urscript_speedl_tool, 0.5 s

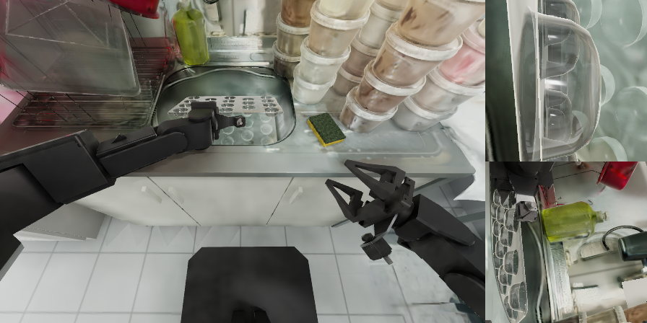R 186 316 148, -77 -4 64, 16 -98 13, 64. L -100 417 407, 0 53 85, 1 85 -53, 18. Base. Camera 398, 0 87 49, 100 0 0

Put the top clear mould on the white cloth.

speedl(in_tool([0.000, 0.000, 0.000, 0.00, 0.00, 0.00]), a=5) # right
rq_move(88) # right
speedl(in_tool([-0.023, -0.025, -0.144, 0.03, -0.03, 0.06]), a=5) # left
rq_move(255) # left
set_base([0.000, 0.000, -0.002])
